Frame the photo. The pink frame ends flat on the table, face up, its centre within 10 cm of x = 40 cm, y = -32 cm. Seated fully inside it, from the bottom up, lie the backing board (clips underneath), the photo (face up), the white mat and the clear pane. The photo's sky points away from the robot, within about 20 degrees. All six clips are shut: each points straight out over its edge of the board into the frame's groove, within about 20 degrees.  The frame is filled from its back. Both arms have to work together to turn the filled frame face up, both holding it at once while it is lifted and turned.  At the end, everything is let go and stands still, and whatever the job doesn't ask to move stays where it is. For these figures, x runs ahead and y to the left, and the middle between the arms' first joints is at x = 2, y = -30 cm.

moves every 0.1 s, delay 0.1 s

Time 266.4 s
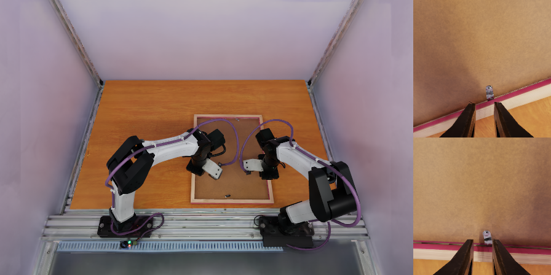C560 R561734339500600498498502600015 L493732344499600499456499410017

R498489507502503501500
R497489508503503501500
R497490508503503501500
R499493506502503501500
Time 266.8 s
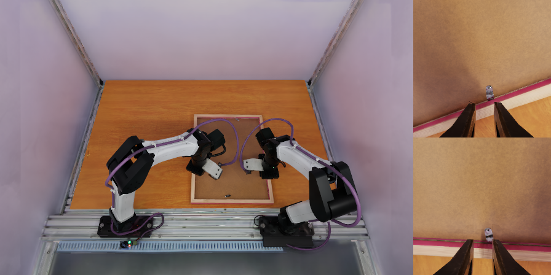C560 R560733340500600498499502600015 L493732344499600499456499410017

R500496502
hold
hold
hold
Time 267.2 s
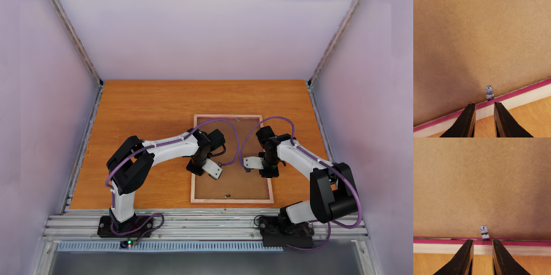C560 R560732340500600499500501600015 L493732344499600499456499410017

hold
R501503501501493500500 L499503499500492500500
R502506502501486500500 L498507498500485500500
R502512502501483500500 L498512497500481500500
R503516501500484500500 L500514499501480499500
R504517500500487499500 L503511501502483498500
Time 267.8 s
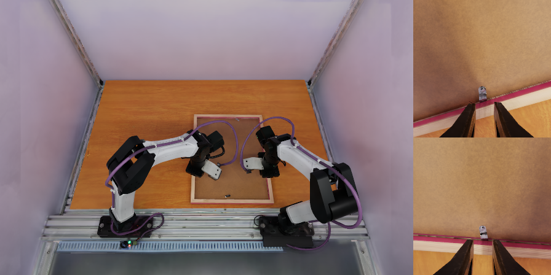C560 R560732341499600500492500600015 L492734342498600498465497406017

R504519497498491499500 L505510503502488498500
R505519496498494499500 L505510503502493498500
R505519495497496499500 L505511503502496498500
R505517495497497499500 L504509503501497498500
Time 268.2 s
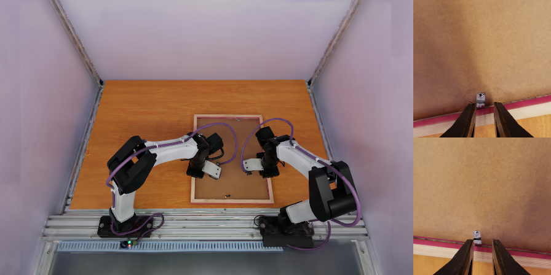C560 R560734342499600501485499599015 L491737342498600499475498403017

R504517495497498499500 L505508503501497498500
R504518494497498499500 L505508503501497498500
R505517493497498499500 L504508502501498499500
R505515493497498499500 L504506502
